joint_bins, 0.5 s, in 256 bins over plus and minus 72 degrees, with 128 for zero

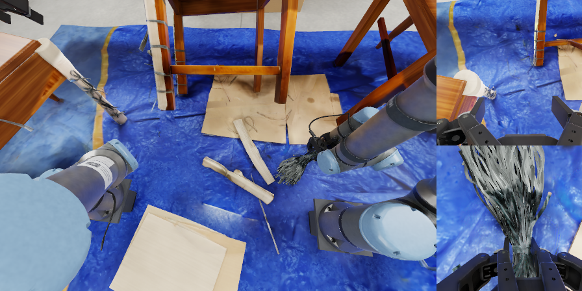R joints -71 -121 -153 1 105 -102, 284 -404 26, -14 23 -96, 87 49 -1, 28. L joints -45 -55 -110 -85 69 41, 378 484 567, 48 -3 -88, -3 -100 2, 88. Camera -12 -47 812, 37 9 -92, 11 -99 -5

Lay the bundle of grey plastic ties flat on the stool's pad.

148 167 125 96 128 151 0 128 128 128 128 128 128 255
